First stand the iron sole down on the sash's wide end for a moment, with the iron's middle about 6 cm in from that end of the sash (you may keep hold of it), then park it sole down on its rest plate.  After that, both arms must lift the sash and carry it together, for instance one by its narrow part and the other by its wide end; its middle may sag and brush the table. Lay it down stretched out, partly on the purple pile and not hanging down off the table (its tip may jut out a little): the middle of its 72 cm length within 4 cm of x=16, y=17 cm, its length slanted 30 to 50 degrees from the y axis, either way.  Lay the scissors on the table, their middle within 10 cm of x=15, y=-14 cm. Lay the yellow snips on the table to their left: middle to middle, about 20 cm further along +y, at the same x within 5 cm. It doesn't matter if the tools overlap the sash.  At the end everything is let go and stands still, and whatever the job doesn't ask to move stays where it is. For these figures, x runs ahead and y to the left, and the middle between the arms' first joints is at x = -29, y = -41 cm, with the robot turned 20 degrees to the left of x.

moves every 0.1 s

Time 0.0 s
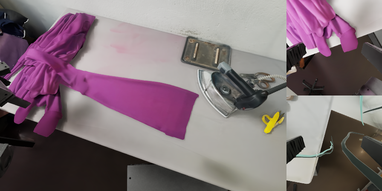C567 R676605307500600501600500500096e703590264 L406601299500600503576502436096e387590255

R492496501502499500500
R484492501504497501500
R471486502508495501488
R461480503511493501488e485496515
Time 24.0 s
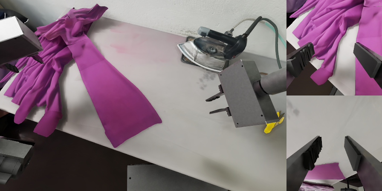C567 R562621298476597507514510402040e636594261 L410597323484594531589500546067e400591259

R557500525496508499505 L499500499
R556500529497507499500 Le506501500
R554500532497507500500e528500509 Le506501501
R551499536497506499500e525497511
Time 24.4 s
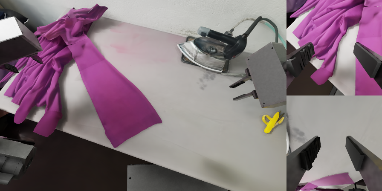C567 R585621312478597504504505400042e650595267 L410597323484594531589500546067e401592259

R548500538497506499500
R547499541498505500500
R546499542498505500500
R540499538498505499500
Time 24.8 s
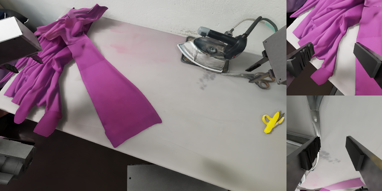C567 R605621330479598502496501400042e660590274 L410597323484594531589500546067e400592259

R533499531499503499500
R523499522
R515499514500502500500
R507500507
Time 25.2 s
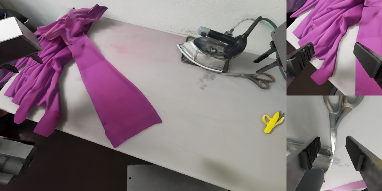C567 R613621339479598502493500400042e665587278 L410597323484594531589500546067e401592259

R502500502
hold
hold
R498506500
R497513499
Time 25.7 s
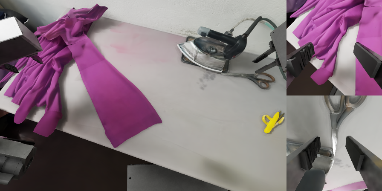C567 R613623339479598502492501400042e665587278 L410597323484594531589500546067e401592259

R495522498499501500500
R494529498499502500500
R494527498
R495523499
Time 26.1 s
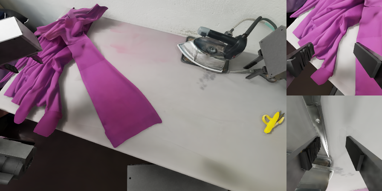C567 R611634339479598502491500400042e664590274 L410597323484594531589500546067e401592259

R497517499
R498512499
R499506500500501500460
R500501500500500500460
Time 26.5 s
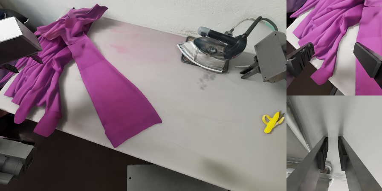C567 R610638339479598502490500400008e664592273 L410597323484594531589500546067e401592259

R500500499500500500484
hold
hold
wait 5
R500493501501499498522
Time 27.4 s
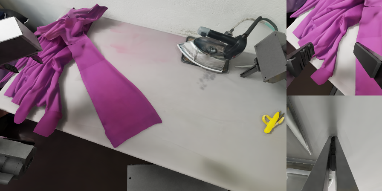C567 R610637339480598502490500400008e664591273 L410597323484594531589500546067e401592259

R500487501502498496522
R503488508504496494517
R507492515505495492510
R509496519506495491500
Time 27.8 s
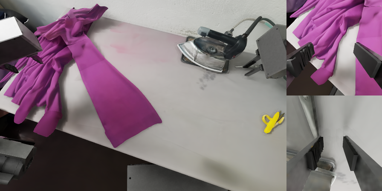C567 R612633343490599508497508400033e662588277 L410597323484594531589500546067e401592259

R510499521506495491500
R509499517504496492500
R507499514503496494500
R503500508502498497500
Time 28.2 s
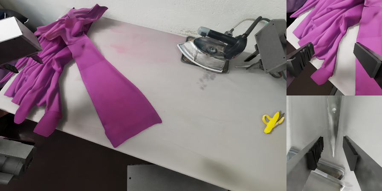C567 R615633350499599514504514401033e662585280 L410597323484594531589500546067e401592259

hold
hold
hold
R500505500498499500500
R500510499496499500500
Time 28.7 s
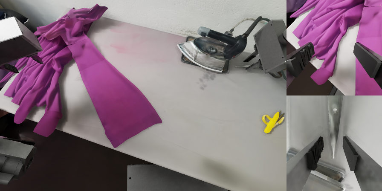C567 R616635350500599512504512401033e661585280 L410597323484594531589500546067e401592259

R500510499496500500500
R500509500
R500504500499500500468
R500501500500500500468
